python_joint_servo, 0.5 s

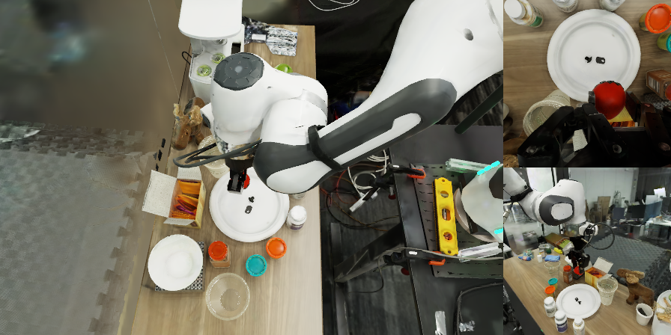R joints 14 26 -13 -114 9 140 0, 618 13 186, 1 1 -100, 10 99 1, 38. Camera 571 318 854, 3 -45 -89, -100 -7 0
arm.servo_j([0.242, 0.456, -0.235, -1.984, 0.152, 2.451, -0.004])
arm.gripper.move(0.038)

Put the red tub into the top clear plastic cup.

arm.servo_j([0.130, 0.591, -0.229, -1.742, 0.143, 2.326, -0.205])
arm.gripper.move(0.000)
